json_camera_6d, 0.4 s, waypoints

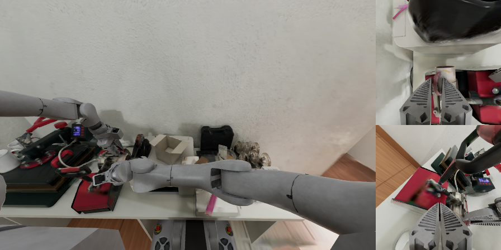R -417 273 611, -69 36 63, -29 -93 21, 0. L -440 174 739, 8 71 70, 1 70 -71, 32. Base. Camera 703, -1 -84 -54
{"right": {"position": [-0.417, 0.273, 0.611], "rotation": [-0.668, 0.038, -0.743, -0.289, -0.933, 0.213], "gripper": 0.000}, "left": {"position": [-0.440, 0.174, 0.739], "rotation": [0.997, -0.062, -0.050, 0.008, 0.704, -0.710], "gripper": 0.032}, "base": [0.000, 0.000, 0.000]}

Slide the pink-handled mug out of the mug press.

{"right": {"position": [-0.416, 0.273, 0.613], "rotation": [-0.673, 0.038, -0.739, -0.289, -0.933, 0.215], "gripper": 0.002}, "left": {"position": [-0.439, 0.173, 0.741], "rotation": [0.997, -0.053, -0.058, -0.004, 0.700, -0.715], "gripper": 0.033}, "base": [0.000, 0.000, 0.000]}
